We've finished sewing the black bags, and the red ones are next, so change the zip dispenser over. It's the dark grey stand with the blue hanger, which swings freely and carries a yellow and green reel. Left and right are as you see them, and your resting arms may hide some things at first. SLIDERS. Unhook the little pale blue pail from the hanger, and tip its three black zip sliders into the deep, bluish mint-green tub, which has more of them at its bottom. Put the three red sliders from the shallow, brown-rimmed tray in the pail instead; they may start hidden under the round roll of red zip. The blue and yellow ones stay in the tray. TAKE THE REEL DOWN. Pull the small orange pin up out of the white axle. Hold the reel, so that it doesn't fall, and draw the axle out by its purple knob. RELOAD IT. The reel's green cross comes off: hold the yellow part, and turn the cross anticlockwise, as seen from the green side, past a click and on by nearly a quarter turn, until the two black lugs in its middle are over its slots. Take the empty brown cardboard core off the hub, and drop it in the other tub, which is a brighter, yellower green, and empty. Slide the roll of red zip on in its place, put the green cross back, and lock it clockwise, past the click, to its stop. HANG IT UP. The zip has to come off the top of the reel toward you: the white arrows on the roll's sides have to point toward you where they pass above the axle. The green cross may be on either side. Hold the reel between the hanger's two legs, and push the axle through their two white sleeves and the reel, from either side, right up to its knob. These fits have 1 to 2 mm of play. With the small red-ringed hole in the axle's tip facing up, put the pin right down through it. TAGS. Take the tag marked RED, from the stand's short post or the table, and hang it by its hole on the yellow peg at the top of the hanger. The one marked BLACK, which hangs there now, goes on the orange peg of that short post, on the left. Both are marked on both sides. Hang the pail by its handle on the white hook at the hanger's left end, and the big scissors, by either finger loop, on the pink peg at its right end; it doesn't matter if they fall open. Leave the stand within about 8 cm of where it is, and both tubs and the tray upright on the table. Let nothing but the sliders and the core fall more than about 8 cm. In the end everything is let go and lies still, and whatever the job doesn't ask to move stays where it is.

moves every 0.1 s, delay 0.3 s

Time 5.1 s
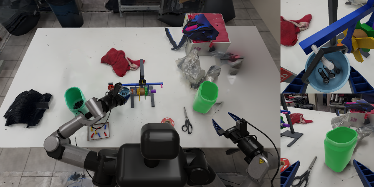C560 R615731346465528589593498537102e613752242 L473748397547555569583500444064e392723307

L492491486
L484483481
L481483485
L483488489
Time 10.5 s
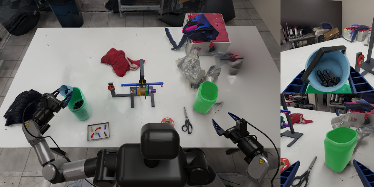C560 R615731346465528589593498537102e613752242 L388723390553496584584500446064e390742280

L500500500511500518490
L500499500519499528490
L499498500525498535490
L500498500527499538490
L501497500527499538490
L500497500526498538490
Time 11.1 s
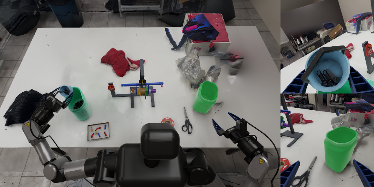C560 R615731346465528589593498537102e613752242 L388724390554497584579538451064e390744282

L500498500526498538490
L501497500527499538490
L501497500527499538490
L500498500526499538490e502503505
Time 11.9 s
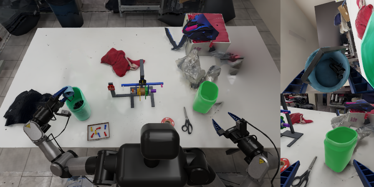C560 R615731346465528589593498537102e613752242 L388724390554497584482597515064e393752288

L499498500515499521490
L500499500508500511490e498497496
L500498500502500503490e497495495
L499503500
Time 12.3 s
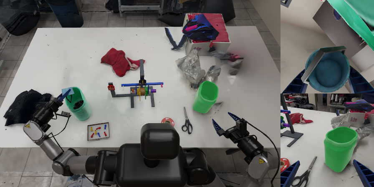C560 R615731346465528589593498537102e613752242 L388724390554497584438567541064e394753291

hold
L500501500493500490490
L500501500487501480490
L501500500479502469490
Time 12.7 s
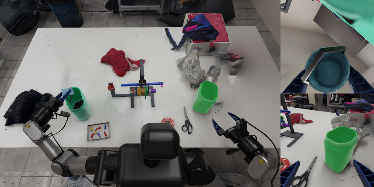C560 R615731346465528589593498537102e613752242 L388723390554497584434561544064e394752290

L500501501473502460490e493488486
L499502500471501458490e493486484
L500505500470502459490
L501502500471502459490
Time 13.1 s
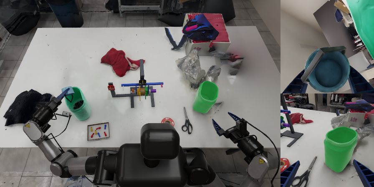C560 R615731346465528589593498537102e613752242 L388723390554496584464589528064e393751288

L500502500471502459490
L500503500472502459490
L499502500471502458490
L499503500476501466490
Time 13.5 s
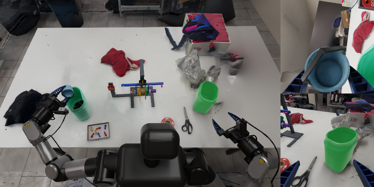C560 R615731346465528589593498537102e613752242 L388723390554496584527595487064e391745283

L499502500482501475490
L501502500491501488490
L500501500498500497490
hold
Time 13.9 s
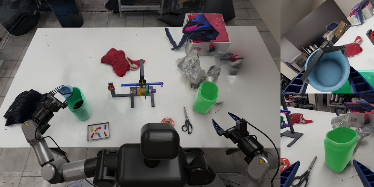C560 R615731346465528589593498537102e613752242 L388723390554496584570557458064e389740280

hold
hold
hold
L502500501499500500490e500499500
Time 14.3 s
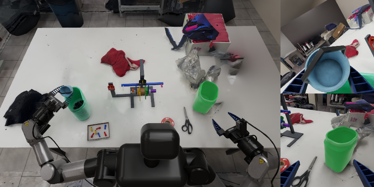C560 R615731346465528589593498537102e613752242 L388723390554496584574550455064e389739279

L507501501497501500490e500498500
L514502502495502500490e499497500
L521502503493503500490e499496501
L527504503491504501490e499496501
L531504503490504501490e499495501
L535504503489504501490e499494501
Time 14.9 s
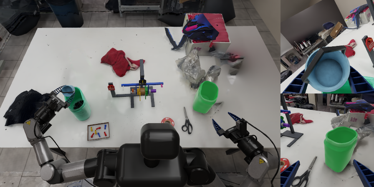C560 R615731346465528589593498537102e613752242 L392724391555500583574546451064e389739279

L538505502488503501490e499494501
L539506500488502502490e499494500
L540507498488501502490e499493500
L540506498489501503490e499492500
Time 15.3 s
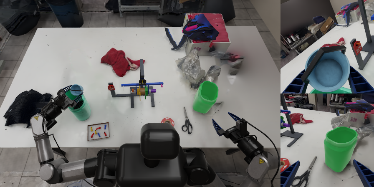C560 R615731346465528589593498537102e613752242 L405726392560513579571537440064e388737279

L539506496490500503490e499492501
L538505495491499503490e499493500
L537505494493499503490e499493500
L536503493495499502490e499494500
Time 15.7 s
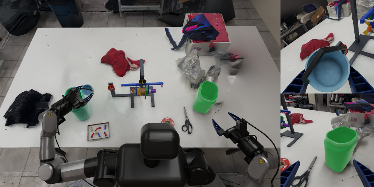C560 R615731346465528589593498537102e613752242 L421729392560528575571526434064e388734279

L533503492495498502490e499494500
L530502491496498502490e499494501
L528501491e499495501
L524501492499500501490e500496500
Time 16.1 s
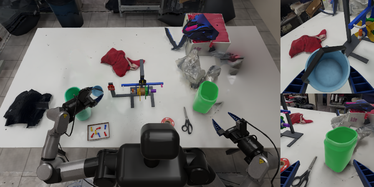C560 R615731346465528589593498537102e613752242 L436731390557537573572520434064e388732279

L519502494498499501490e500496501
L514500495e500497501
L509499497e500498500
L503498499e500499500
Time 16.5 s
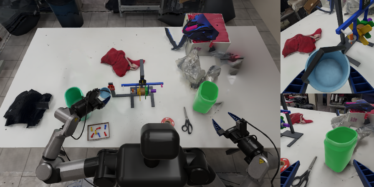C560 R615731346465528589593498537102e613752242 L447732387556540573573518434064e387730279

hold
hold
hold
hold
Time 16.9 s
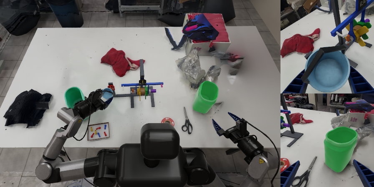C560 R615731346465528589593498537102e613752242 L450732386555541573573518434064e387729280

L500504501e500500500
L502514504498501499490e500500502
L505528506496502499490e500499504
L506540508494502499490e500498505
L505550507493502499490e500497506
L503559505491501499490e500497506
L500564502491500499490e500497506
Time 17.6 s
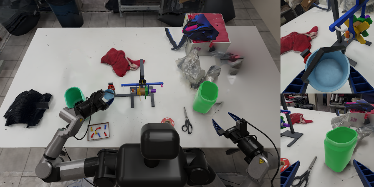C560 R615731346465528589593498537102e613752242 L451740387557543571572515433064e387729280

L497564498491499501490e500498505
L494561494491499501490e500498504
L493553492493499502490e500498503
L493542492495498501490e500498501
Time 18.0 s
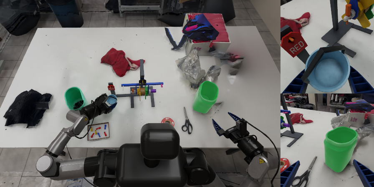C560 R615731346465528589593498537102e613752242 L452763389558549565572507431064e387728282

L495525494497499501490e500499501
L497511497e500499500
L499502500
hold
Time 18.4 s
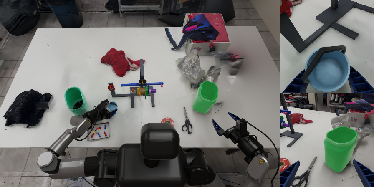C560 R615731346465528589593498537102e613752242 L450782386556555561572503431064e387727283

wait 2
L499505501
L499510501500501500490
L499513500
L500512500500501499490
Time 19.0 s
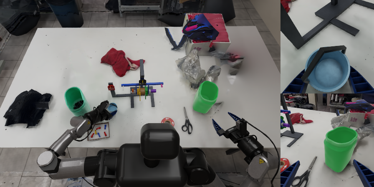C560 R615731346465528589593498537102e613752242 L449784386556556561573502431064e387728283

L500508500500501499527
L500503501500500499527
L500500501500500500520
hold
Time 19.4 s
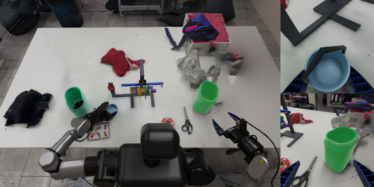C560 R615731346465528589593498537102e613752242 L449788386557556560572502430067e388732284

hold
hold
hold
L496492496
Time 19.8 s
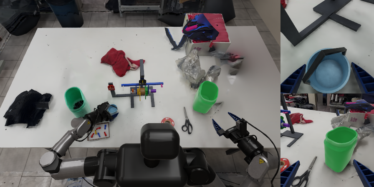C560 R615731346465528589593498537102e613752242 L449789386557556560571502430090e388732283

L492484492
L488471487500500500460
L486463484500500500460
L488467489500500500473
L492476493500500500492
L497488496
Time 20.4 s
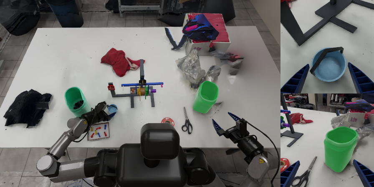C560 R615731346465528589593498537102e613752242 L446780382557556560571501430068e387729279

L500496498
hold
hold
hold
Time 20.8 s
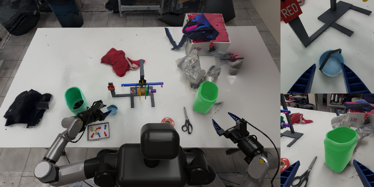C560 R615731346465528589593498537102e613752242 L443772380557556560571502430050e388728274

L499501495e501502496
L495504484497499500500e502507486
L487508470493498501500e505511474
L476510457490496504500e509511462
L464513447488493508500e513508452
L454514440487489511500e519504447
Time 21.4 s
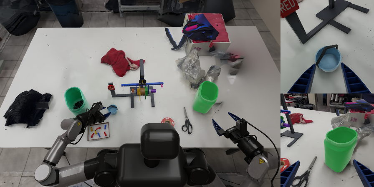C560 R615731346465528589593498537102e613752242 L442773375557558558572499430050e389729269

L449513436486487514500e523499447
L451510437486487514500e524494453
L459506447488488513500e521492464
L474503466492492509500e514493478
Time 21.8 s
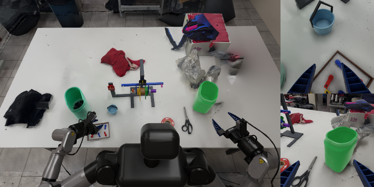C560 R615731346465528589593498537102e613752242 L427779352543574551579496439050e394732252

L489501486497497504500e506496491
L497500497
hold
hold
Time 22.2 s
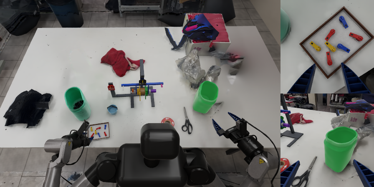C560 R615731346465528589593498537102e613752242 L414781334525586544587500451050e402730239

hold
L501502500500497500500
L502503500500494500500
L503507500500492500472
L503511500500491500472e506492492
L504514501500495500483e503493495
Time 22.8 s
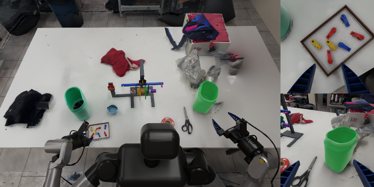C560 R615731346465528589593498537102e613752242 L414781333523587544589500454050e403730238

L503515501
L503512502
L503509503
L502508504
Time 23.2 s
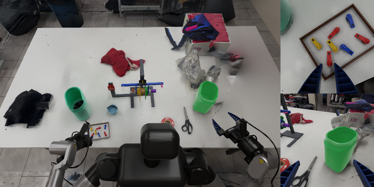C560 R615731346465528589593498537102e613752242 L414786334518586547593500463023e404728236

L502505503500500499477
L501501501500500499477
L500500501500500500489
L500500501501500500490
